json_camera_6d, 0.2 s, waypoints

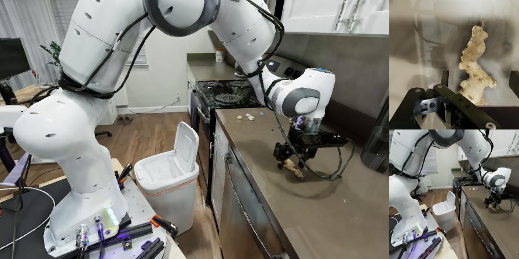R 352 137 692, -1 88 47, -99 4 -9, 75. Camera 458, 0 -88 -47
{"arm": {"position": [0.352, 0.137, 0.692], "rotation": [0.103, 0.468, -0.878, -0.995, 0.043, -0.094], "gripper": 0.075}}

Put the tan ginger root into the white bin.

{"arm": {"position": [0.355, 0.136, 0.692], "rotation": [0.103, 0.469, -0.877, -0.995, 0.047, -0.092], "gripper": 0.075}}
